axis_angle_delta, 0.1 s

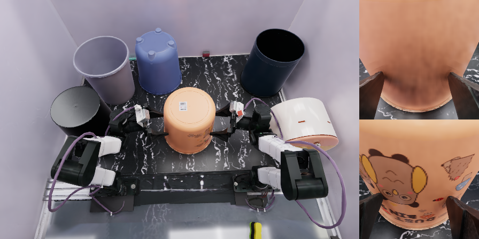R 235 -131 145, 23 97 -8, 97 -22 4, 88. L 238 89 142, 18 -98 -2, -98 -18 -1, 87. Camera -160 20 937, 47 0 -88, -2 -100 -1

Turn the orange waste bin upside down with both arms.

right position: -0.6 -0.1 -0.4; rotation: 0.16 0.73 0.67 2.8
left position: -0.6 0.1 -0.2; rotation: 0.00 0.36 -0.93 2.4; gripper: 8.6
